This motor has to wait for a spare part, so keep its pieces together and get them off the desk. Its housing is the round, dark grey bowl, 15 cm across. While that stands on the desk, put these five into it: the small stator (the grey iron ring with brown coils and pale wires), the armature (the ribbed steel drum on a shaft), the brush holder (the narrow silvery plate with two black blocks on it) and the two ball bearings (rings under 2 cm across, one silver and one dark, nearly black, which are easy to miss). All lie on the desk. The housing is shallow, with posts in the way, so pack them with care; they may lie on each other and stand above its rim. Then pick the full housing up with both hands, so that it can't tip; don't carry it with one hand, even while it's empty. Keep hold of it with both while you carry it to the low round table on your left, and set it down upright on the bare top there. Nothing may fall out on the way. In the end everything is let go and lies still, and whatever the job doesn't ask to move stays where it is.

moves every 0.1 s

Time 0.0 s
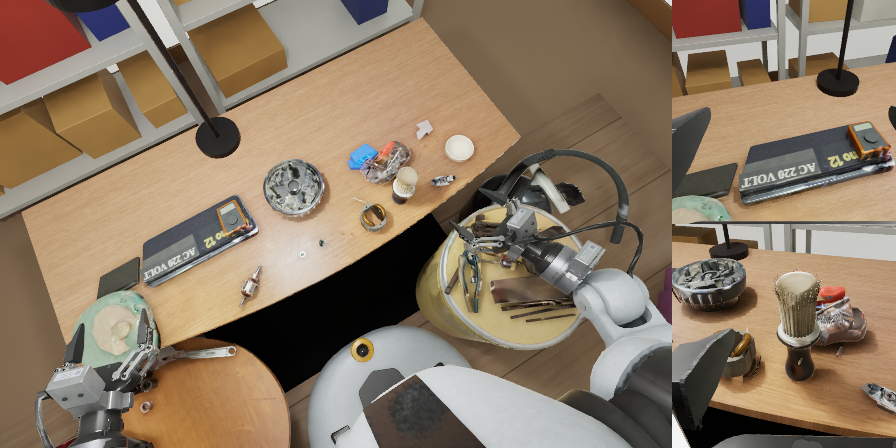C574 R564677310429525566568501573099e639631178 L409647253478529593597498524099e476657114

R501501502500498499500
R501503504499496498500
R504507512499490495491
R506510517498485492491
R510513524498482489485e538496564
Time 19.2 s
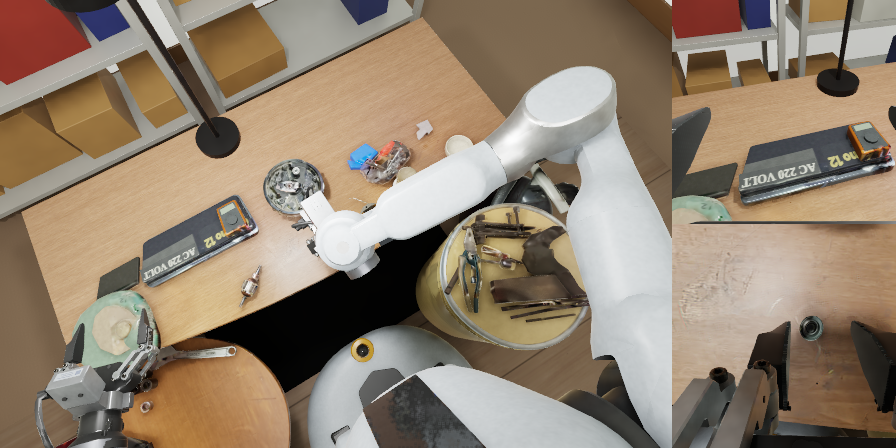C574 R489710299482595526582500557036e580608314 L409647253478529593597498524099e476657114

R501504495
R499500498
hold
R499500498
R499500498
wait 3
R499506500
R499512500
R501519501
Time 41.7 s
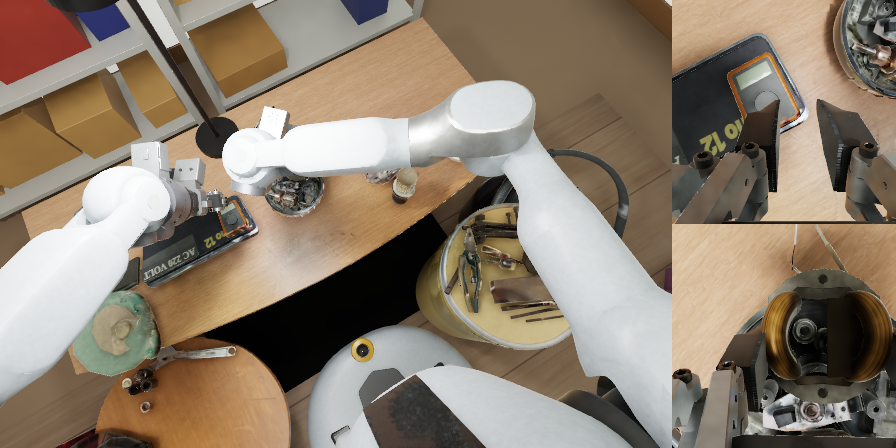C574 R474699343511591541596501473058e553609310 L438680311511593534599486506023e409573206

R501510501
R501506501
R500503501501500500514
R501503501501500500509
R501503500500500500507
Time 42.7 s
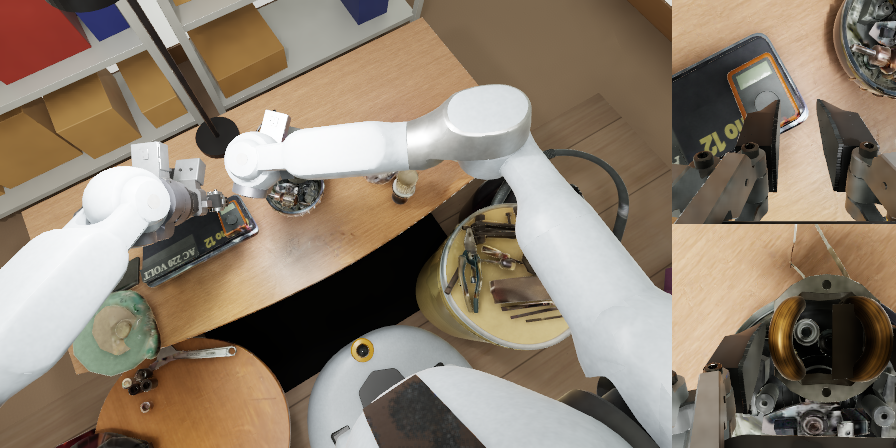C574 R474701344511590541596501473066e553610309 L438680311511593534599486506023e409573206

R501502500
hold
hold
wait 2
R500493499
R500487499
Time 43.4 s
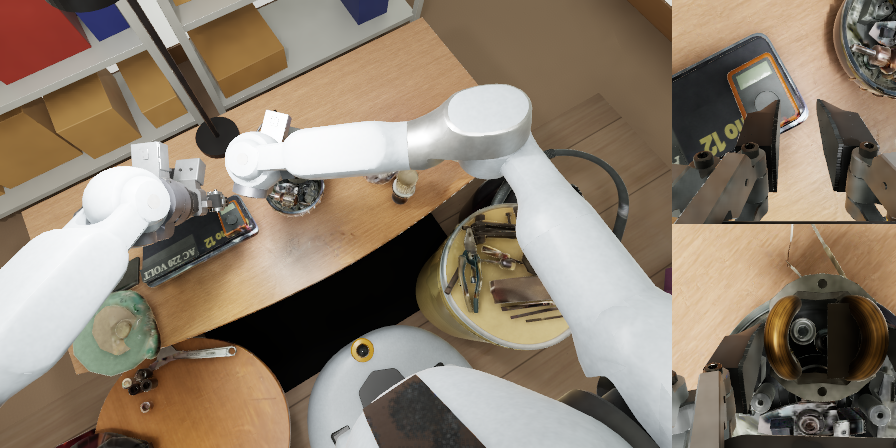C574 R474700343511591541596501473066e554609310 L438680311511593534599486506023e409573206

R500474501 Le507485506
R500465501 Le510479508
R506471499496494505492
R513482495491488509492
R524493494488486511484 L504504504e513482514
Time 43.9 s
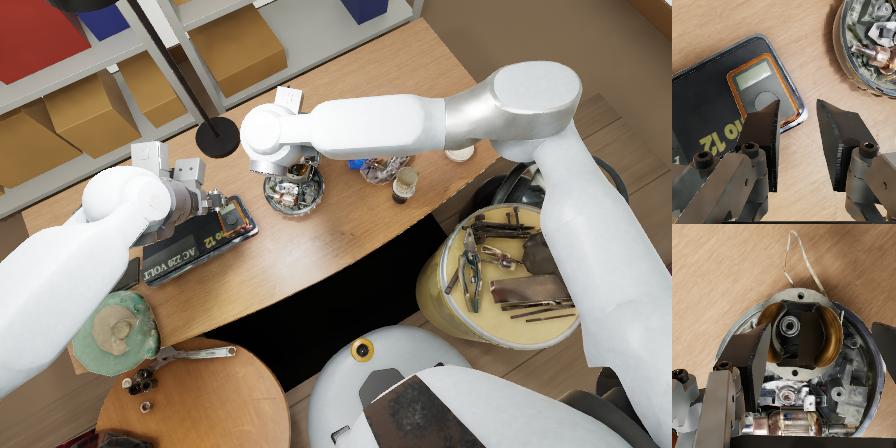C574 R478689342500594533598506483058e567605313 L439681311512593534599486505023e412569209

R522497491487485513488 L508507509e518479522
R524500490487485513482 L512509517
R524500491487485512487e561517493 L514512522
R523499491487484512482e555520488 L519515523e522497533
R522500492487485513487 L518515525e524497534
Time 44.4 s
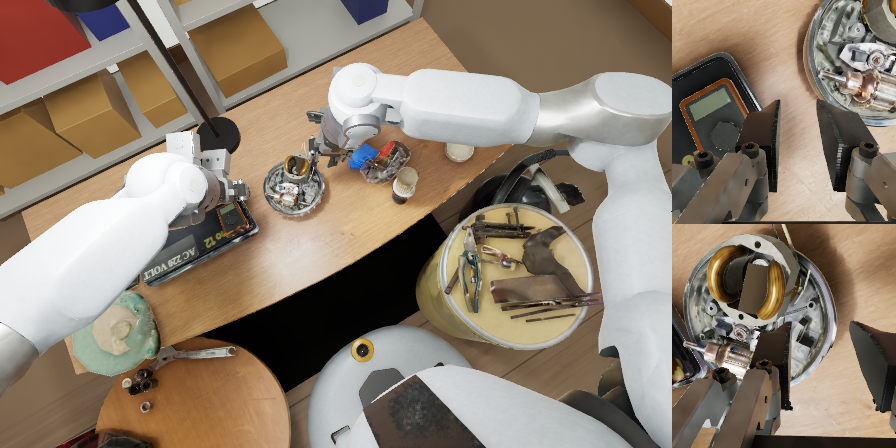C574 R490690337472596505596527509032e596610312 L449687320512593534599485505023e420567222

R515508495490490510488 L512519523
R508517498493494506493 L507523521
R500519497496496503500e502521494 L503521515
R499517502e498521494 L500516513
R496508500 L497507509
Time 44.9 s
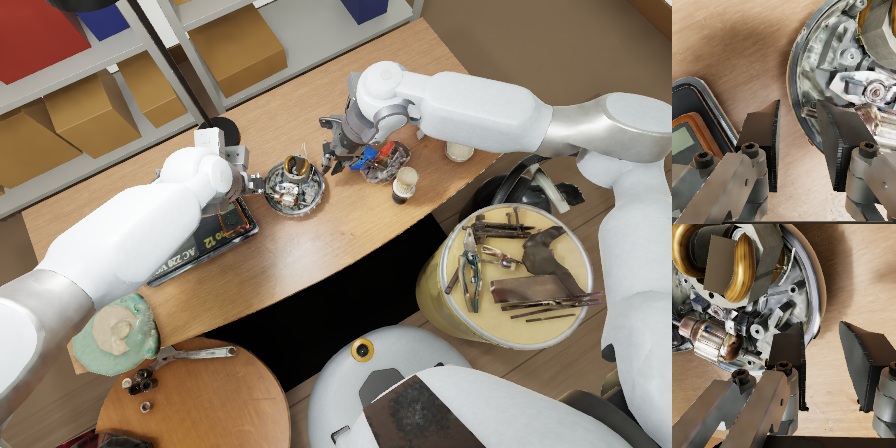C574 R492697335465593494592536514023e603617309 L453697326512594533599486505023e425573231

R498501501 L497501505
R499498503 L496497504
R499499502 L496497503
R499499502 L497498502
L499499501
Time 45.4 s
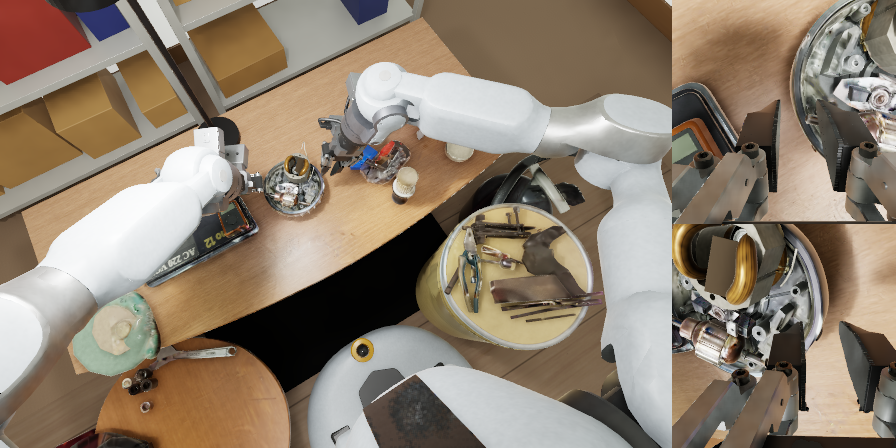C574 R492697336464593494592536514023e603617309 L453697327511593534599486505023e426573232

hold
hold
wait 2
R498505500 L501506502
R496511500 L501511504
R495518498 L501518505500499500500
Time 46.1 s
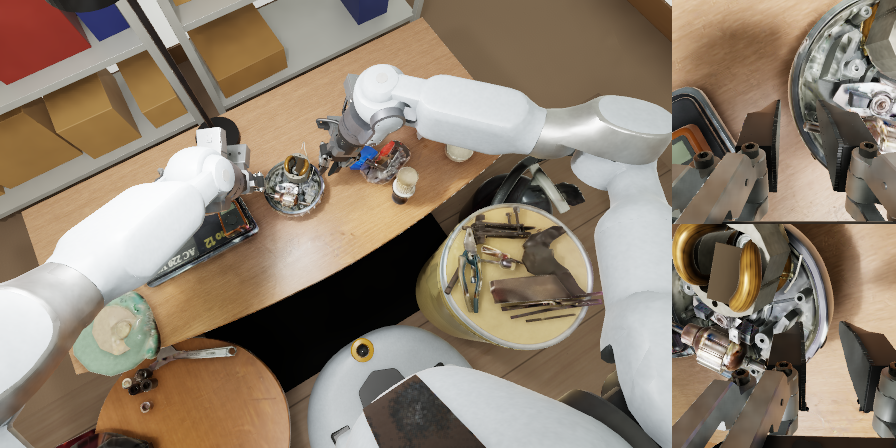C574 R490699336464593495592537515023e601619309 L453700329511593535599486506023e427574234

R495521498 L500521506
R496519498e494515496 L501519505
R497516498e495514496 L500515504
R497512498 L500512505
R497510499 L500512504
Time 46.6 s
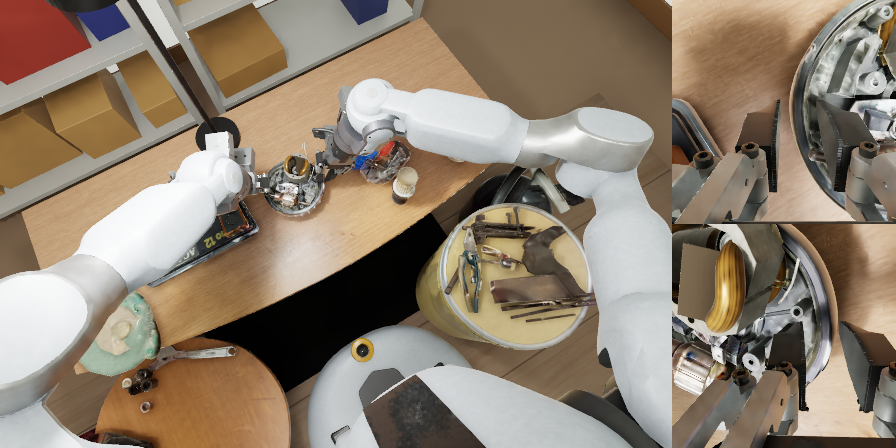C574 R488707335464593494592536515023e598623308 L454707331511593535599486506023e428580237

R499507500500500500478 L499507502500500500477
R500504499500500500478 L498503500500499500477
R501502499500500500487 L498501500500499500487
R500501498500500500490 L498501500500500500493
R500501498500500500490 L498501500500500500493
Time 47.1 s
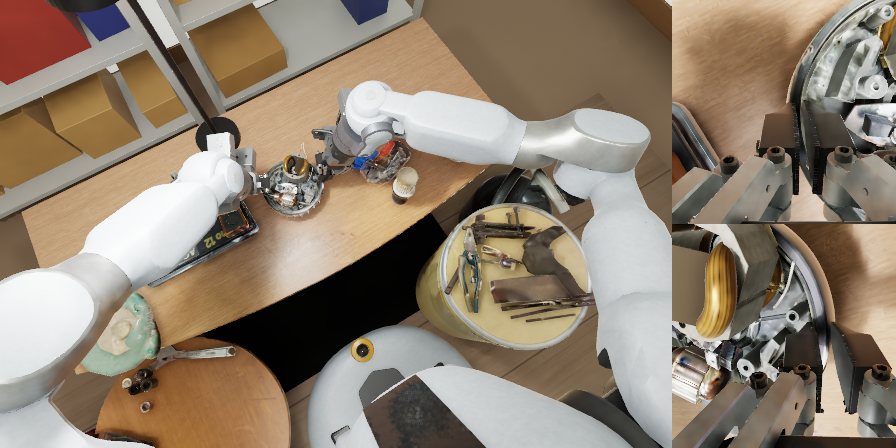C574 R487708336464593495592536515012e598624307 L454708332511593535599485506008e429581238

R500501499500500500490 L499501500500500500493
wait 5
R500496499 L499496499
R500491499 L499491499
R500484496 L499484497
R499477497 L498477497
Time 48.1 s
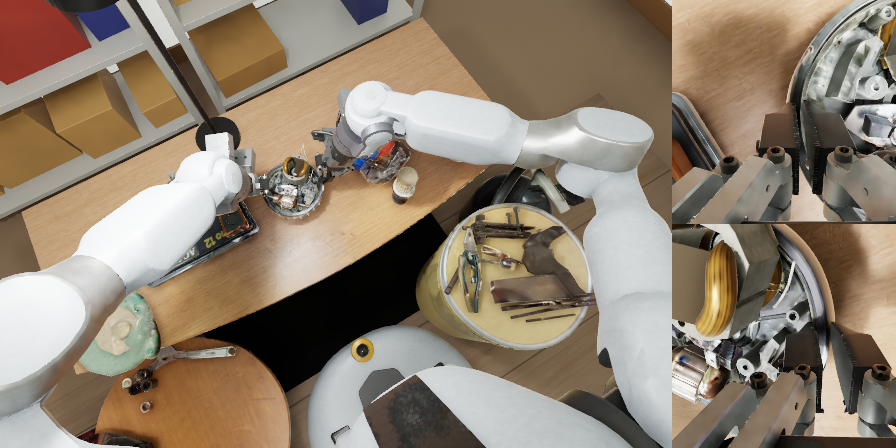C574 R487705333465593494592536515012e599624307 L454706330512593534599485506008e427579236

R497480488 L496480487
R496485479500499501490 L495486477501499501493
R496492470e504512494 L495493468
R496495467500499500490e503516492 L495496465500499500493
R496496479 L496497477
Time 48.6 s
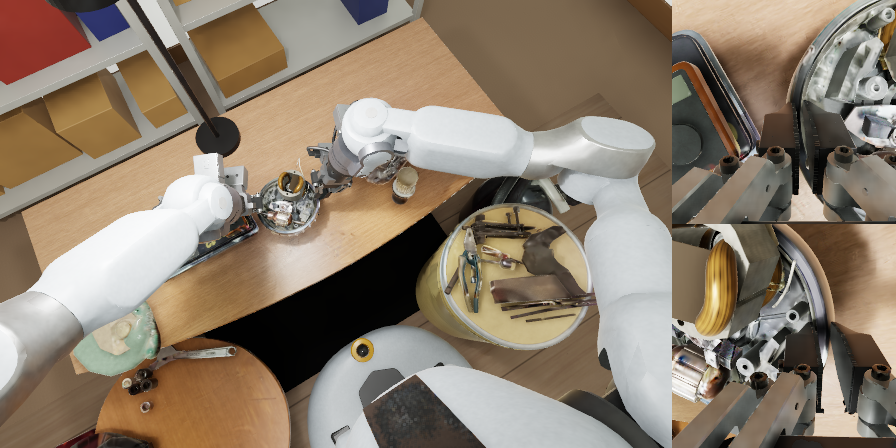C574 R486702320465593493592536516011e600626306 L452702316512593534599485508008e421573227

R496495481 L496496478
R495494476502499500490 L495495473502499501493
R496496481 L496497477
R497497479e500512494 L497499476
R496496475501500501490e499514493 L495497472500499501493
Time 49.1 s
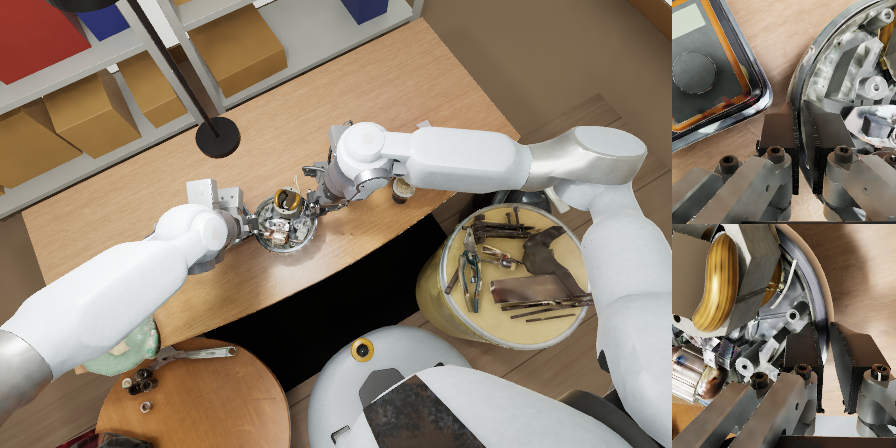C574 R484702308465593493592536517011e600630304 L451702304511593535598485509008e416570218

R496495480 L496498477
R496495481500499500490 L496498477
R494494476 L494496472
R495496480 L496498476
R497497480501498500490 L497499476500499500493
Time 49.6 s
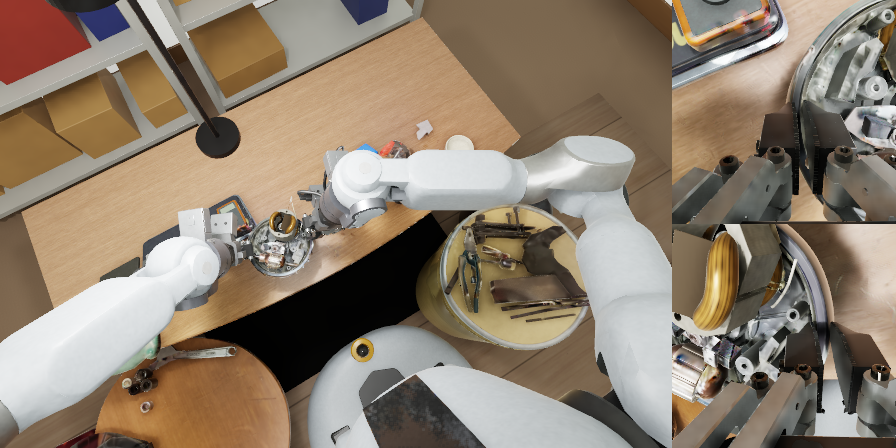C574 R482702296465593492592536518011e599633303 L449701292510593534598485511008e412567209

R495496476 L495497471
R496497479 L497499475
R497497480 L498499476500499501493
R495495476501499501490 L495497472
R497496479 L497499476e492501476
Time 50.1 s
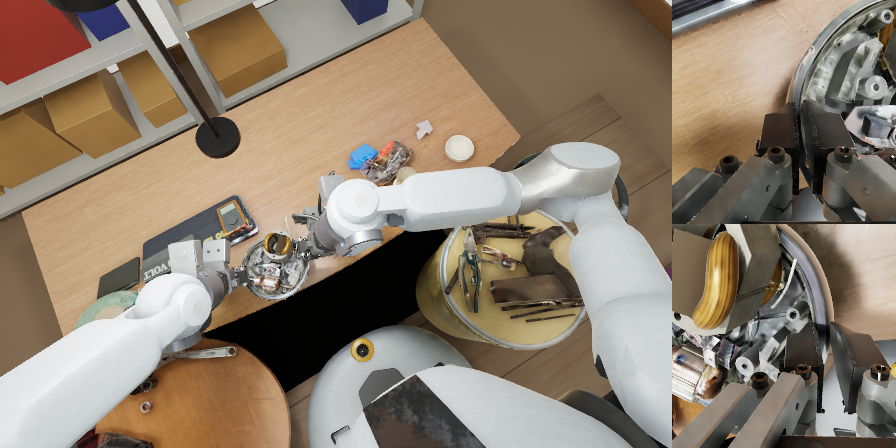C574 R480702283465593492591536520011e596636302 L447701278510593535598485512008e409566198

R497497479 L497499476e493502475
R495496475 L495498471501499501493
R497497480 L497499475
R497497480501498500490 L498499476
R495496476e487499503 L495497472500499501493
